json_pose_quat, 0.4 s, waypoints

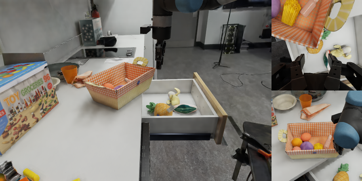R 574 -254 313, 3 0 -100, 14 -99 0, 51. Camera 379 456 557, 36 -81 -45, -92 -39 -4
{"arm": {"position": [0.574, -0.254, 0.313], "rotation": [0.001, 0.997, 0.070, 0.016], "gripper": 0.051}}

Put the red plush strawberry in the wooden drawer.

{"arm": {"position": [0.736, -0.125, 0.331], "rotation": [-0.001, 0.999, -0.011, 0.043], "gripper": 0.071}}
